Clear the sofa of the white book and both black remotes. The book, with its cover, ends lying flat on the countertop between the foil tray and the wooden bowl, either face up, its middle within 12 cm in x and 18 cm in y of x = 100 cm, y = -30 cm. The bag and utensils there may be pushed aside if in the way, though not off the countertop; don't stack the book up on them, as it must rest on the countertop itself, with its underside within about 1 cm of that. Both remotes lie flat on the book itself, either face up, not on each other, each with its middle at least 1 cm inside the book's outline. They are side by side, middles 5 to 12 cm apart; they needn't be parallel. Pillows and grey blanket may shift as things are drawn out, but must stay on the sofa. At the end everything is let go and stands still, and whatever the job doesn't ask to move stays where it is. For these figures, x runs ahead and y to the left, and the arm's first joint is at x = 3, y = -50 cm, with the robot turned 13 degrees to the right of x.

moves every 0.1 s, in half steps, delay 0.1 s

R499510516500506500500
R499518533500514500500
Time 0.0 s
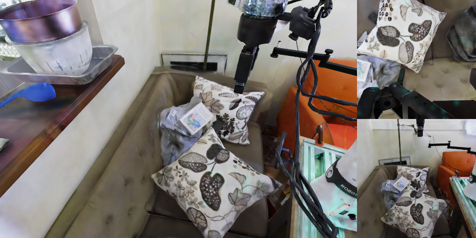C543 R541576361499600497457497410088e648496311

R498540569503530500500
R496560603503544500500
R497578634504556498500
R497592654506564497500
R496596664506568497500
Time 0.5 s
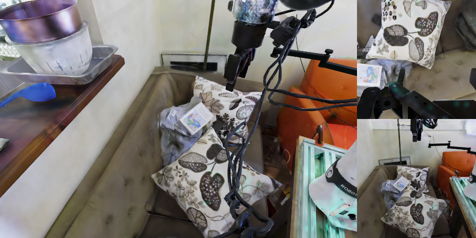C543 R541586376497600498436497423088e641494314

R493598667507570496500
R490596667505572494500
R488592670505572494500
R484590672504570496500
R484590674504570496500
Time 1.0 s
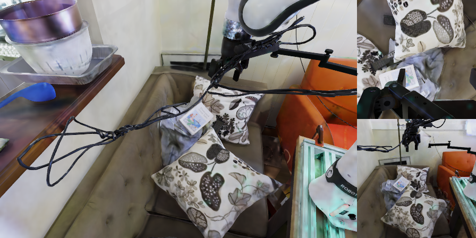C543 R541604405497600502409499458088e623492328

R484592677505570494500
R484594680505572494500
R484594680507572496500
R482596682507570496500
R482596682507570496500
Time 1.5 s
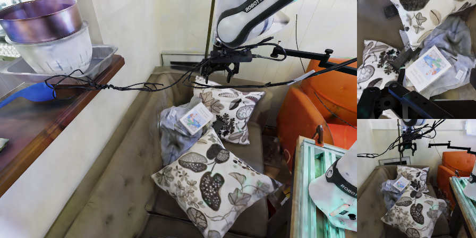C543 R540621433500600505400500501088e604498348

R482596682507570496500
R482598682506570497500
R481600680506570497500
R479606676504568498500
R478614672504566498500
